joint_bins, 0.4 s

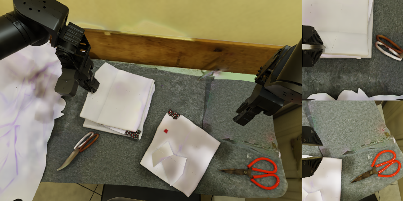R joints 35 -139 -41 -115 89 -68 -28, 366 -245 200, -4 2 -100, -90 42 4, 25. L joints 67 135 57 -77 -12 -63 -59, 445 272 117, 0 -1 -100, 8 100 -1, 9. Camera 157 12 758, 38 4 -92, 11 -99 0

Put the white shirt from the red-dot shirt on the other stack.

128 128 128 128 128 128 128 61 137 126 131 131 113 127 139 0
